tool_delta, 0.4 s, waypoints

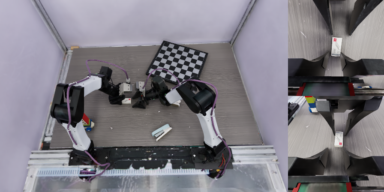R -96 930 479, -96 26 -7, -7 1 100, 52. L -168 930 494, 59 80 3, 4 0 -100, 41. Camera 948, -4 87 48, 100 4 0

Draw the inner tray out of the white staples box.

R506511522496499501499 L494508493498516500501
